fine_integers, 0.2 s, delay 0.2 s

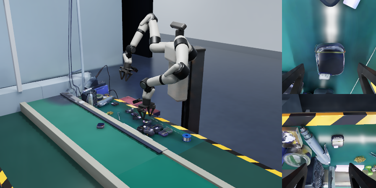R 305 -312 182, 29 10 -95, -35 94 -1, 56. L 283 142 46, 1 1 -100, -86 -51 -1, 73. Camera 900 1768 842, -31 -89 -34, -94 33 0
30535,-31161,18245,-5034,27880,713,5592,28321,14228,4565,-27192,15499,-9,7293

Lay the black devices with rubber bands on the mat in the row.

30536,-31164,18245,-5025,27880,713,5693,27975,14640,4547,-27439,15259,-68,7398
